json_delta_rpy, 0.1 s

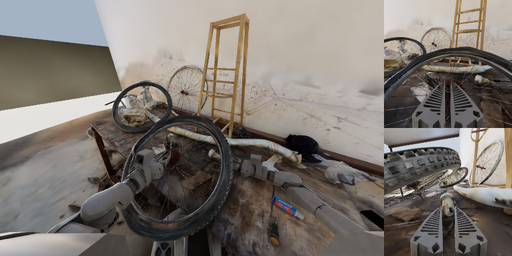R 394 -185 42, 56 82 -11, 82 -57 -8, 37. L 320 158 165, 92 -30 -26, -32 -95 -1, 12. Base. Camera -117 26 578, 86 0 -50, 0 -100 0

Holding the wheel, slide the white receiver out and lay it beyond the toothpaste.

{"right": {"position": {"x": -6.6, "y": -13.0, "z": 4.8}, "rotation": {"roll": -0.1, "pitch": -0.1, "yaw": -1.4}, "grip": 0.22}, "left": {"grip": 0.00}}
